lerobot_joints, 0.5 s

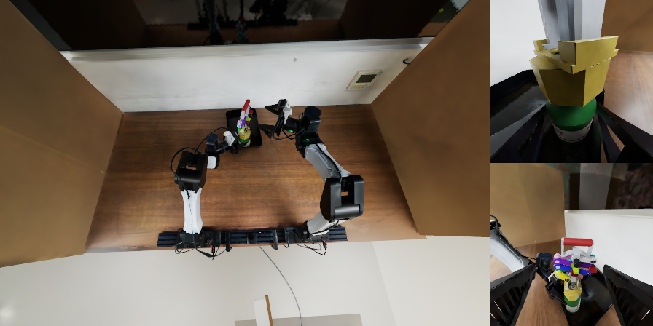R joints 5 103 71 28 -58 -1, 464 -64 313, 45 89 -4, 89 -45 -2, 96. L joints -10 135 67 53 49 14, 500 33 70, 49 -85 -18, -87 -50 -1, 66. Camera 28 26 910, 37 0 -93, -4 -100 -1
{"right_j1.pos": 5.0, "right_j2.pos": 102.5, "right_j3.pos": 70.6, "right_j4.pos": 27.9, "right_j5.pos": -58.3, "right_j6.pos": -0.6, "right_grip.pos": 100, "left_j1.pos": -9.9, "left_j2.pos": 135.4, "left_j3.pos": 67.0, "left_j4.pos": 52.8, "left_j5.pos": 49.3, "left_j6.pos": 14.0, "left_grip.pos": 68}

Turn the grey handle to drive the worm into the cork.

{"right_j1.pos": 5.1, "right_j2.pos": 104.5, "right_j3.pos": 73.1, "right_j4.pos": 27.3, "right_j5.pos": -60.2, "right_j6.pos": -2.3, "right_grip.pos": 100, "left_j1.pos": -9.9, "left_j2.pos": 135.4, "left_j3.pos": 67.0, "left_j4.pos": 52.8, "left_j5.pos": 49.3, "left_j6.pos": 14.0, "left_grip.pos": 26}
